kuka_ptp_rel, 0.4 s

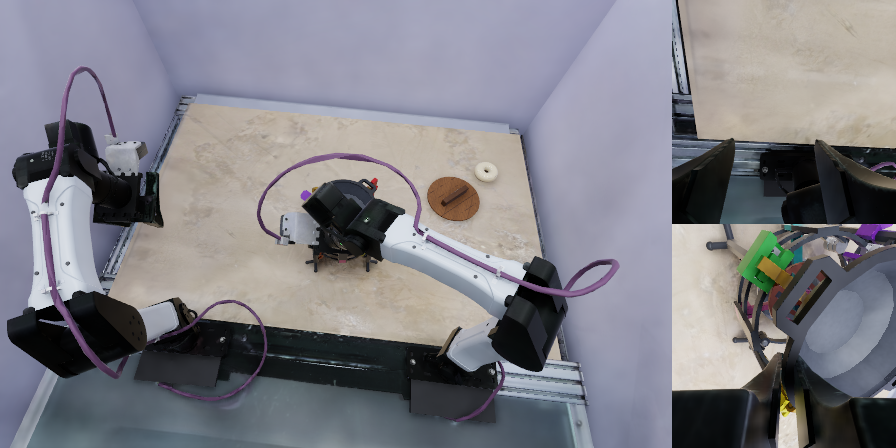R joints 59 88 73 -47 10 -40, 226 -29 165, 38 30 -87, 91 5 41, 9. L joints 26 68 73 -75 10 20, 197 388 208, 36 -1 -93, 9 -99 4, 66. Camera -118 -37 864, 47 3 -88, 10 -99 2

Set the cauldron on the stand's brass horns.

R: PTP_REL {A1 0.01, A2 0.24, A3 -1.28, A4 1.48, A5 -0.03, A6 0.64}
R: GRIP(0.0)
L: GRIP(66.5)
